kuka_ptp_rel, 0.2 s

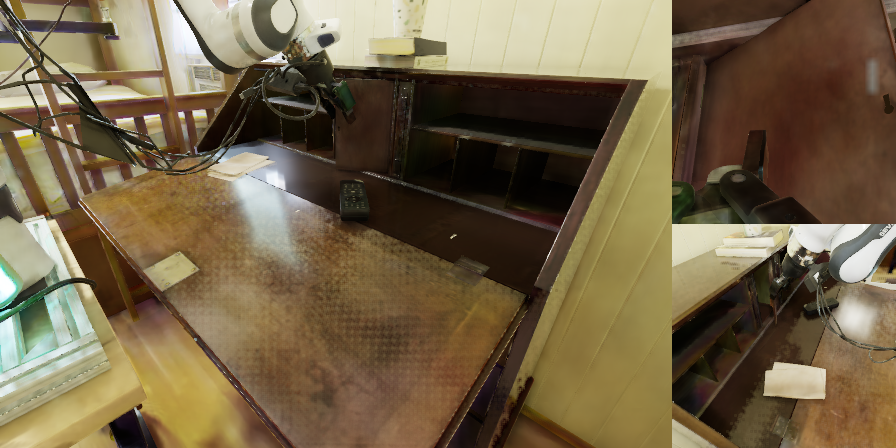R joints -12 17 2 -126 -29 179 29, 678 -73 133, 54 -10 -83, 17 99 0, 70. Camera 88 -655 286, 61 63 -48, 72 -70 0

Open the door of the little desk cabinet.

PTP_REL {A1 -0.10, A2 -0.05, A3 0.03, A4 -0.10, A5 0.08, A6 0.02, A7 -0.14}
GRIP(70.2)
